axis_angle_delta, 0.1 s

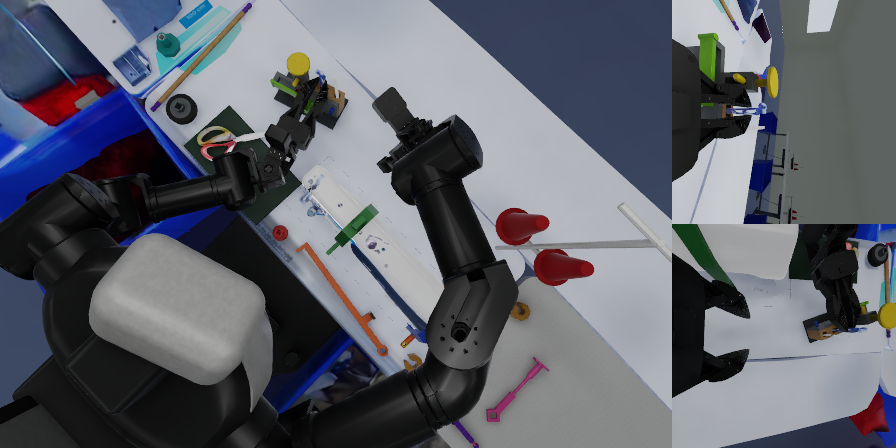R 526 -10 170, 8 24 -97, 99 -9 6, 61. L 522 236 149, 95 31 -3, 31 -95 2, 14. Camera 263 -78 1104, 5 5 -100, 71 -70 0

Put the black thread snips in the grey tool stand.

right position: 0.0 0.0 0.0; gripper: 6.2
left position: 0.0 0.0 -0.4; rotation: 0.23 -0.71 -0.67 0.1; gripper: 0.0
